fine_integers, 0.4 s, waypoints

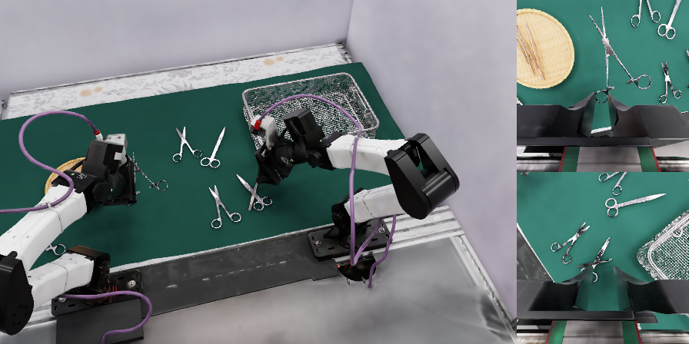R 208 -132 68, 44 67 -60, 79 -60 -10, 42. L 200 207 88, 63 -17 -76, -17 -98 8, 27. Camera -510 49 1008, 60 -14 -78, -23 -97 0
20846,-13223,6768,-22284,-10328,-10344,4221,20017,20729,8846,28149,-1950,10304,2656

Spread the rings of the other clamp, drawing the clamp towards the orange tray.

22116,-17613,8251,-23317,-9654,-10804,4326,16386,25203,6049,28805,-4877,8075,0
